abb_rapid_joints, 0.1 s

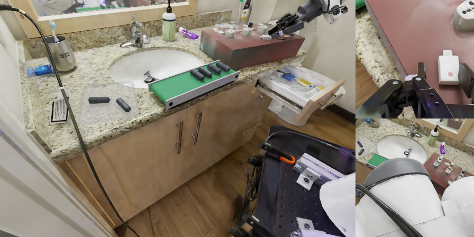R joints -90 30 14 -101 44 111 55, 560 298 117, -31 69 -66, 92 39 -2, 41. Camera -309 314 354, 65 30 -70, 45 -89 4
MoveAbsJ [-89.6,29.7,13.6,-100.7,44.1,111.1,55.0], vmax, fine, tool0;
g_MoveTo 41.3;

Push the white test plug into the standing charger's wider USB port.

MoveAbsJ [-89.5,31.3,14.0,-100.0,46.0,112.8,54.4], vmax, fine, tool0;
g_MoveTo 41.6;
